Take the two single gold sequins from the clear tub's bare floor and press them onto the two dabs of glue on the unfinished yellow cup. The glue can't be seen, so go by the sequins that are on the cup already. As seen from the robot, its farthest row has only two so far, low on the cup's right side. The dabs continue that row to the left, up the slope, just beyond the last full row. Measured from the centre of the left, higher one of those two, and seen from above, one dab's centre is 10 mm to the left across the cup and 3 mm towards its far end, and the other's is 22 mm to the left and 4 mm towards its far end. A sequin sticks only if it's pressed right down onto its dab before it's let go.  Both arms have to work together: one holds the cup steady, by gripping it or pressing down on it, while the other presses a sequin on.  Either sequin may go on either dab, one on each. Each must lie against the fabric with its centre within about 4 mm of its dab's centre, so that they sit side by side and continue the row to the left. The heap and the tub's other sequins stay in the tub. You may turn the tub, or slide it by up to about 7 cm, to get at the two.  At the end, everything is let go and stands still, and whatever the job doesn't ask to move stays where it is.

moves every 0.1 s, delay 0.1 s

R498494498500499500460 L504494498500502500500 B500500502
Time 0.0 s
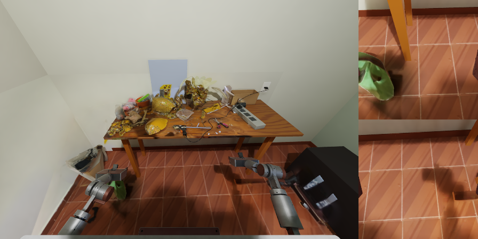C537 R609699390500569573600501499084e613657254 L396708373498568573600500502084e392659235 E500537

R497489495499499500460 L506488496500504501500
R494474491498498500474 L516475490499509501500
R492461488497496500490 L525464486499513501500
R491457487497495500495 L527460485500515502500
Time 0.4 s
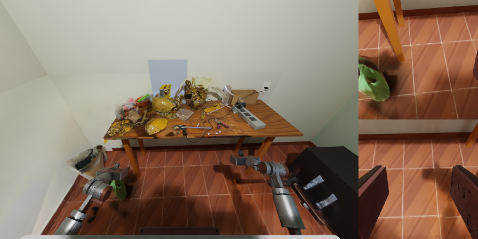C537 R606690388499570572600499502043e613657254 L403699371506569573600499492084e388659235 E500537

R491456487497496500500 L528460484499515502500
R490456487497496500500 L527460484499515501500
R490458487497496499500 L527461485499514501500
R487459488497496499500 L528459486499514501500
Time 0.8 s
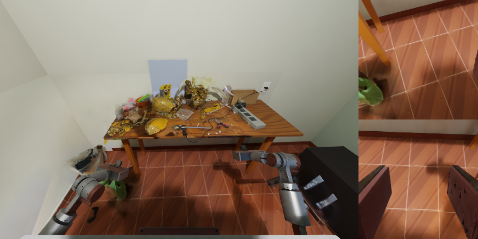C537 R602671382494573569600499509040e615655260 L417683364521569569596499472084e372651241 E500537

R484464489497495500500 L523459478498517504500e352320634
R480466490497495500500 L512464471497521504500e406341591
R487480494498497500500 L493479473496512507500e457398540
R485481495498497500500 L502474490500509504500
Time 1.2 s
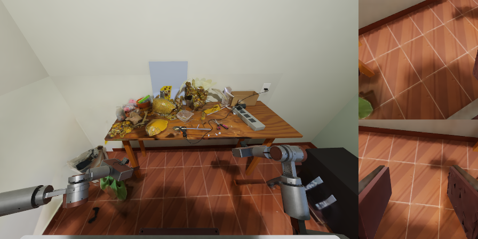C538 R593662380491575566599498515040e612655267 L426674360535570562587499451084e327615276 E500537

R489488495498498500500 L513478493500506501500
R481485496497496500500 L516474493500509500500
R485490496497497500500 L513478493500506501500
R480485497497495500500 L516473494500508500500
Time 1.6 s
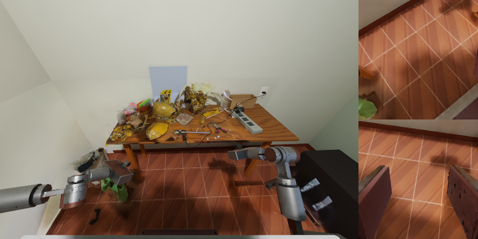C536 R584661377489577563598498519040e606651264 L429670356541572556581500441084e323607280 E500537

R486491496497496500500 L512478493500506501500
R476489497497495500500 L516473494500508500500
R482494497497497499500 L513479493500506501500
R474490498497495499500 L516473494500508500500
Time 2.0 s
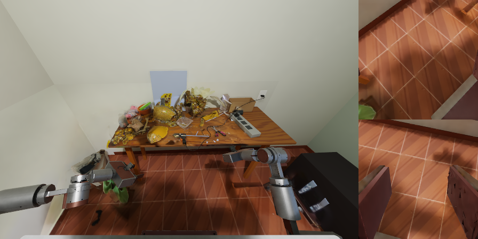C537 R580671378486579560597498525040e608656266 L438676353546573551574500433084e328614282 E500537

R482493497497496500500 L512479494500506501500
R472491498497495500500 L517472495500508500500
R481496498497497500500 L512479494500506501500
R472492498497495500500 L516473494499508499500
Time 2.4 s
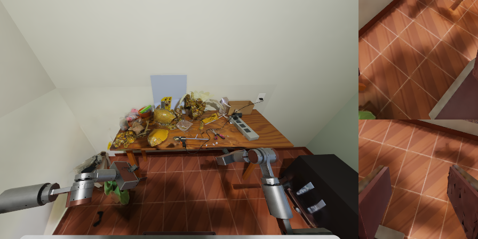C538 R569678375482581556594498533040e603656265 L445676347551573545567500425084e331617280 E500537

R481495498497497500500 L512480493500506501500
R473492498497496500500 L516474493500507500500
R481495498497496499500 L513479494501506500500
R471492498497495499500 L517472495500508500500
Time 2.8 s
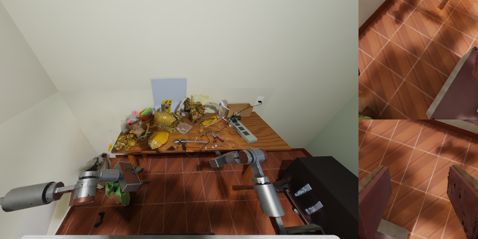C537 R553685376479583551592498540040e594657268 L446676344555574540559500419084e329620282 E500537

R480495499497497500500 L512480495500506501500
R478493498497496500500 L512478496500505500500
R474494498497495499500 L517474491500509501500
R476493498498496500500 L514477494500507500500
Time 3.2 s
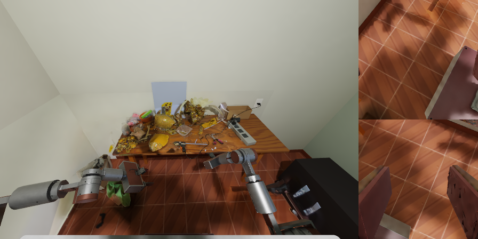C537 R550688375479585548590498543040e594654268 L456674341558574534551499414084e336619284 E500537

R486495498498498500500 L508484498500504500500
R494498499 L503492501
R498499499 L500497502
L498499502
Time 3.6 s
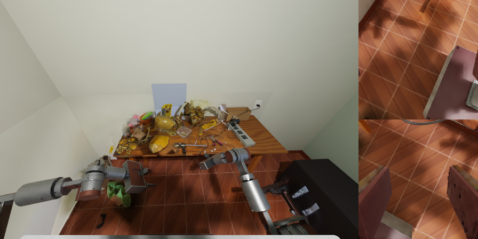C537 R543692376477586546588499547040e591654271 L461673340560575528544499410084e339621289 E500537

L498499503
L498499503
L498499502
L499499501
hold
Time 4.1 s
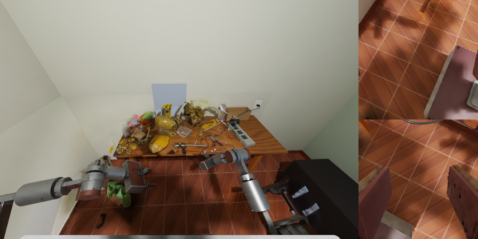C537 R543692376477586545588499547040e591654271 L461673340560575529544499410084e339621289 E500537

B505501500
B510502500
B514504500
B518505500
B519505500
B519505500
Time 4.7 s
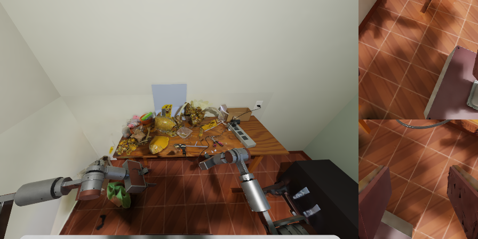C538 R540692373477586545589499546040e586654268 L458673338560575528543499410084e335621288 E500537

B519505500
B519506500
B519506500
B519506500
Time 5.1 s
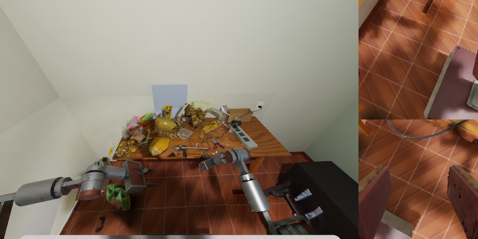C538 R544690373477586545588499548040e592652268 L462671337560575529544499410084e340619285 E500537

B519506500
B519505500
B519505500
B519505500
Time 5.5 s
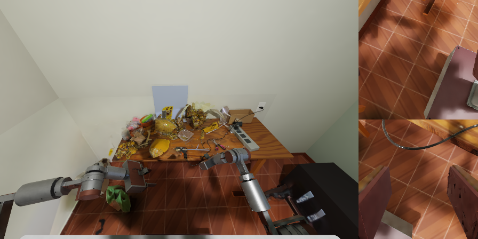C537 R544695374477586545588499547040e592657269 L462676338560575529544499410084e340624287 E500537

B519506500
B519506500
B519506500
B519505500
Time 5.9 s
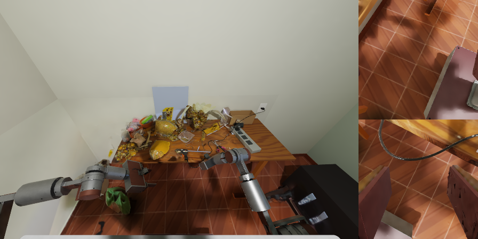C538 R543694371477586545588499547040e590656266 L461675335560575529544499410084e339623284 E500537

B519505500
B519505500
B519506500
B520506500
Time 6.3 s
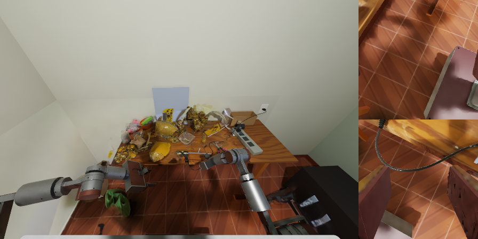C537 R545692376477586545588499547040e593654271 L463673339560575529544499410084e341621288 E500537

B520506500
B520506500
B519505500
B519505500
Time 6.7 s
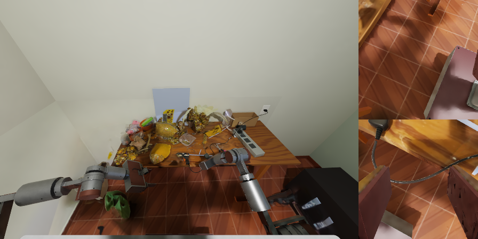C537 R547691376477586545588499548040e595653271 L465672339560575529545499411084e343620287 E500537

B519505500
B519506500
B519506500
B519506500
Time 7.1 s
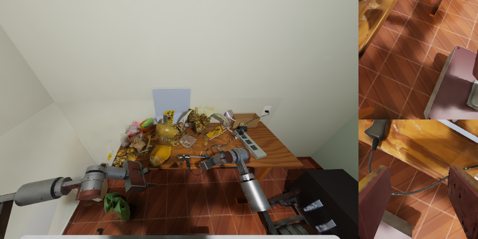C537 R541689375477586545588499547040e589651270 L460670339560575529544499410084e337618287 E500537

B519506500
B519505500
B519505500
B519505500
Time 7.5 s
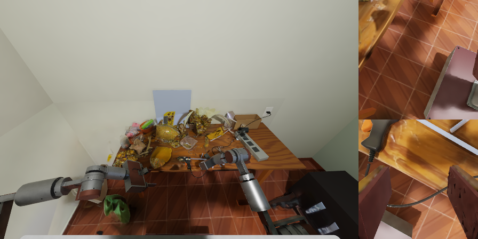C537 R546692376477586545588499547040e593654271 L464673341560575528544499410084e341621290 E500537

B519506500
B519506500
B519506500
B519506500
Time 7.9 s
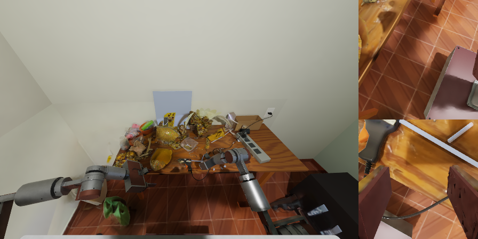C537 R545692376477586545588499547040e593654271 L464672340560575529544499410084e341621288 E500537

B519505500
B519505500
B519505500
B520505500
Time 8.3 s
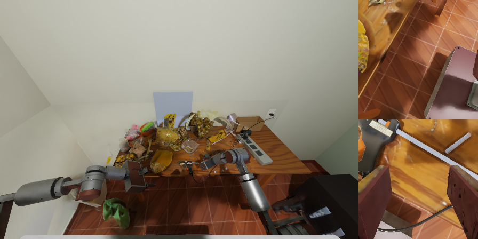C537 R542691376477586545588499547040e590653270 L461672340560575529544499410084e338620289 E500537

B520506500
B520506500
B519506500
B519506500
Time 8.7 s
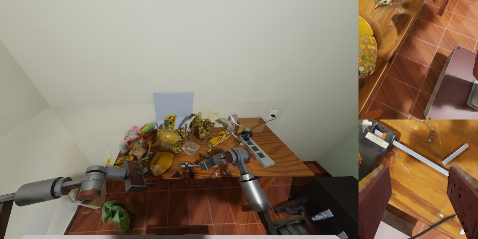C537 R542689378477586545588499547040e590651273 L460670342560575529544499410084e338618290 E500537

B519505500
B519505500
B519505500
B519506500
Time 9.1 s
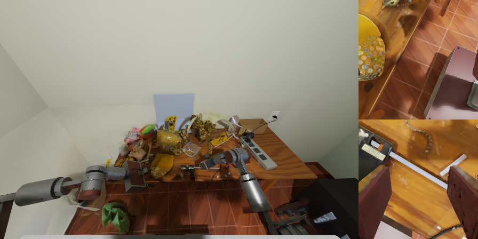C538 R544692376477586545588499548040e593654272 L463673340560575529545499411084e341621287 E500537

B519506500
B519506500
B519506500
B519505500
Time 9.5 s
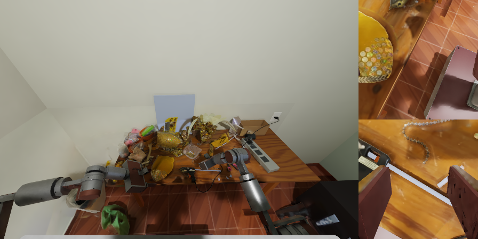C537 R544694373477586545588499547040e590656268 L462675338560575528543499410084e339623287 E500537

B519505500
B519505500
B519506500
B519506500
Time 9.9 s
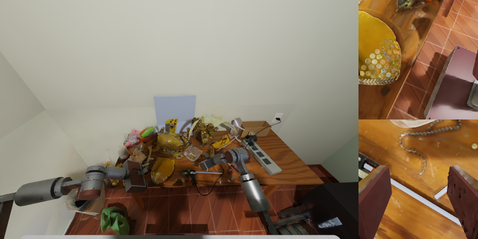C538 R543694375477586545588499548040e591656270 L461674338560575529544499410084e339623286 E500537

B519506500
B519506500
B519505500
B519505500
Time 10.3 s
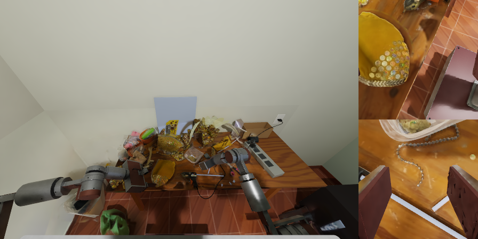C537 R545690375477586545588499547040e593652270 L463671339560575529544499410084e341619287 E500537

B519505500
B519506500
B520506500
B520506500
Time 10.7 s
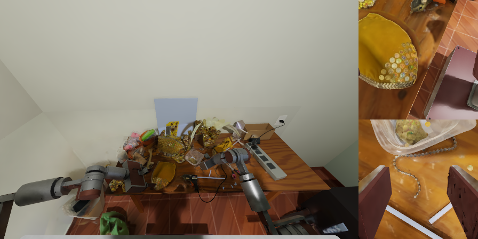C537 R544690375477586545588499547040e592652270 L462670339560575529544499410084e340619288 E500537

B520505500
B519505500
B519505500
B519506500
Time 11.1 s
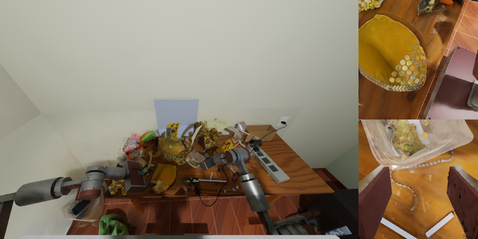C537 R540696378477586545588499548040e589658273 L459677341560575529545499411084e337625288 E500537

B519506500
B519506500
B519506500
B514504500
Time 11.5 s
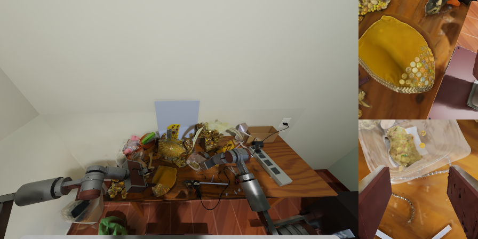C537 R542692376477586545588499547040e590654271 L461673339560575529544499410084e338621288 E500537

B510503500
B505502500
hold
hold
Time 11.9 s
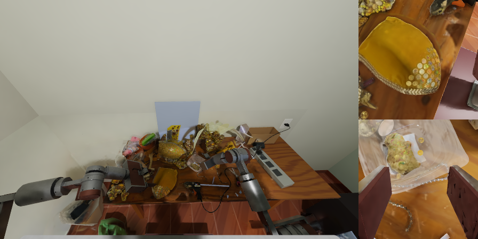C537 R544695376477586545588499547040e592657270 L462676340560575529544499410084e340624288 E500537

hold
R498502504501502501473 L502503506501502499460
R496505508502505501473 L505507511501504498460
R492511517503510501489 L511515525501509495460e508500508
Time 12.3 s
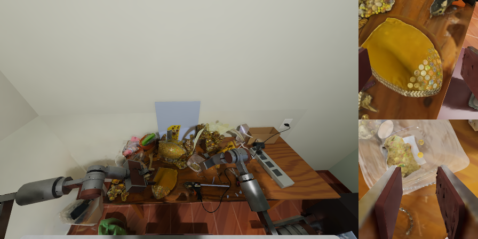C537 R544696377477586547589499545020e590657270 L463677341561574528542500409057e341624289 E500537

R488516525505515502500 L515522536501514492460e513496518
R486519525506516502500 L517523539501514491464
R487519524506516502500 L518522540501514491481
R492518516504516501500 L517522539501514491500
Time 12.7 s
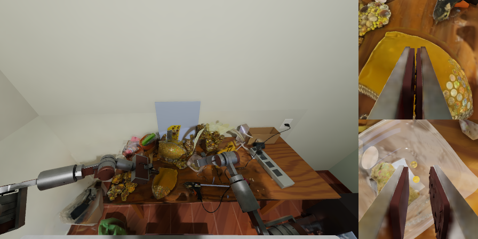C537 R540703387486581557597499524014e582656270 L468688355573567516521500402000e347622297 E500537

R496517509503517500500 L518524538500514491500e556535508
R498518506502515500500 L514526524499509493500e552541496
R499519504502513500500e492496504 L512525506498504495500
R499517502501508500500e500498506 L506523500499503498500
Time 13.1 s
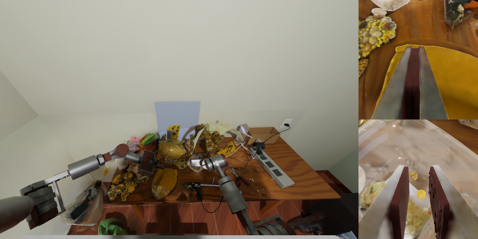C537 R538712390500579562600500500013e573654269 L474698367581559504504501400000e364630302 E500537

R500515501501503499500 L502521500499501498500
R501510500 L502514499e514510495
R500505500 L501508499500501499500e510507497
R500502501 L501504500
